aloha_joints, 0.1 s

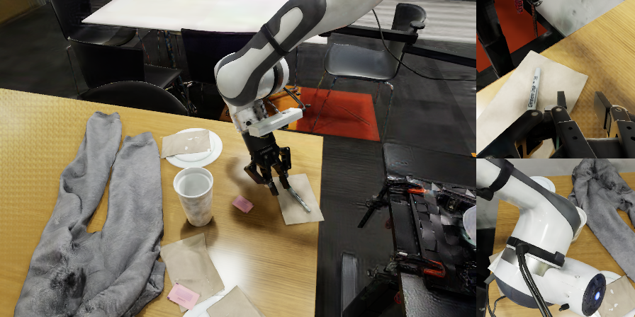R joints -23 47 10 -99 13 104 16, 476 -28 68, -53 49 -69, 64 77 6, 35. Camera 472 428 646, 17 -67 -73, -97 -24 -1
[-0.401, 0.816, 0.175, -1.724, 0.234, 1.813, 0.275, 0.40]

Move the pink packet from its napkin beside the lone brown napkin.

[-0.332, 0.718, 0.191, -1.881, 0.233, 1.987, 0.301, 0.40]
